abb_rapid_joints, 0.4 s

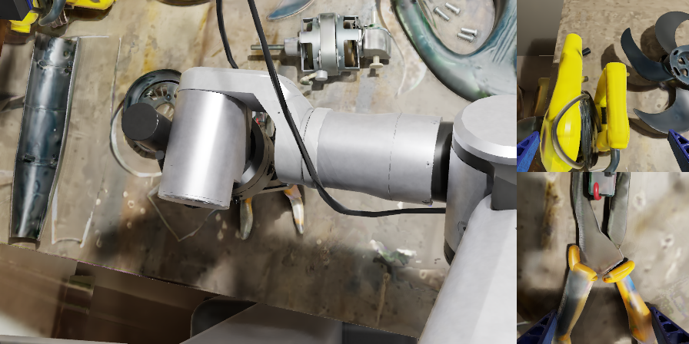R joints -49 -26 74 -99 -46 83 -17, 212 -40 19, -1 1 -100, 16 -99 -1, 72. L joints -8 9 8 -137 14 84 93, 437 228 261, 79 -10 -60, -14 -99 -1, 103. Camera 148 -200 849, 9 20 -97, 2 -98 -20
T_ROB_R: MoveAbsJ [-49.4,-26.0,74.2,-98.9,-46.2,83.0,-16.6], vmax, fine, tool0;
T_ROB_R: g_MoveTo 72.3;
T_ROB_L: MoveAbsJ [-7.9,8.8,7.7,-136.9,13.9,84.0,92.8], vmax, fine, tool0;
T_ROB_L: g_MoveTo 103.4;

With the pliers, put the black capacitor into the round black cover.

T_ROB_R: MoveAbsJ [-51.2,-27.8,72.1,-105.5,-48.8,88.1,-13.8], vmax, fine, tool0;
T_ROB_R: g_MoveTo 31.8;
